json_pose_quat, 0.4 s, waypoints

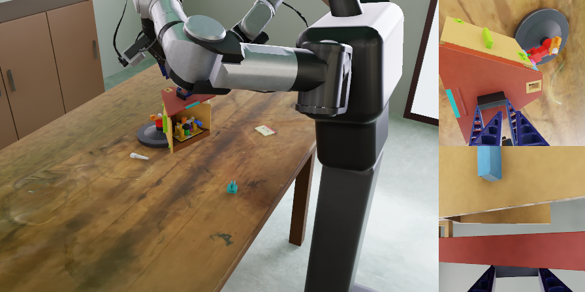R 420 113 243, 31 79 -53, -94 32 -8, 36. L 442 166 311, 22 -28 -94, 88 -35 31, 13. Camera -241 1130 788, 40 -76 -51, -88 -47 0
{"right": {"position": [0.420, 0.113, 0.243], "rotation": [0.412, -0.526, 0.700, 0.253], "gripper": 0.036}, "left": {"position": [0.442, 0.166, 0.311], "rotation": [0.179, 0.822, 0.541, 0.013], "gripper": 0.013}}

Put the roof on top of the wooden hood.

{"right": {"position": [0.420, 0.112, 0.231], "rotation": [0.413, -0.530, 0.696, 0.254], "gripper": 0.000}, "left": {"position": [0.442, 0.167, 0.312], "rotation": [0.180, 0.821, 0.542, 0.013]}}
